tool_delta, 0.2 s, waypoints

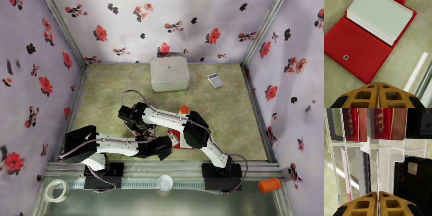R -90 884 392, 5 97 24, 68 -20 70, 0. L 34 918 290, 51 80 31, 50 2 -86, 0. Camera 977, 0 87 50, 100 0 0

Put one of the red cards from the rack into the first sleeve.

R498501494500501500499 L498500501500499500500
